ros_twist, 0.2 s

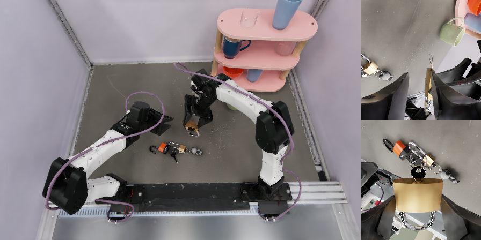R 266 -6 148, -7 47 -88, 3 -88 -48, 66. L 276 93 148, 59 -47 -66, 54 -38 75, 33. Camera -171 15 975, 48 3 -88, -1 -100 -4

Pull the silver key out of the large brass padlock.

right_twist: {linear: {x: -0.001, y: -0.003, z: 0.002}, angular: {x: 0.25, y: -0.14, z: 0.56}}
right_gripper: {position: 0.025}
left_twist: {linear: {x: 0.034, y: -0.008, z: -0.052}, angular: {x: -0.11, y: 0.26, z: -0.18}}
left_gripper: {position: 0.034}
